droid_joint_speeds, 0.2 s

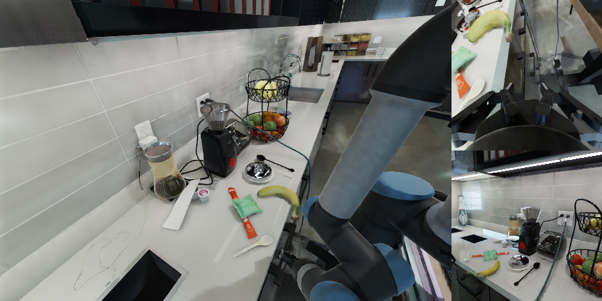R joints -135 -69 147 -150 -126 149, 202 184 -30, 24 -59 -77, -94 4 -33, 62. Camera 228 529 607, 43 -72 -55, -88 -47 -7

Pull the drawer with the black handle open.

[0.04, 0.31, 0.00, -0.32, -0.08, 0.08, 0.27]
